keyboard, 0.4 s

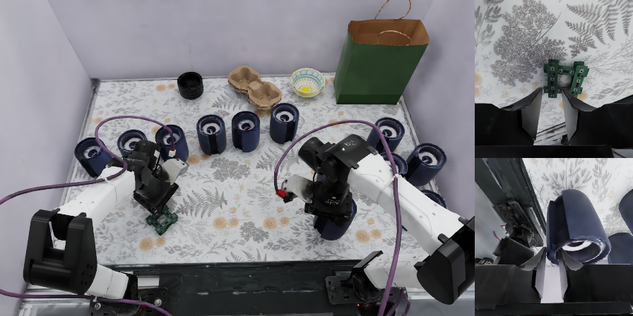R 221 793 328, -3 100 -9, 20 10 97, 17. L -255 899 413, 13 97 21, 78 3 -62, 31. Camera 952, -2 84 54, 100 3 0

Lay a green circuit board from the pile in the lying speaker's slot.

R> a45 r1 s5 i2 e9 j6 x17 L> x1
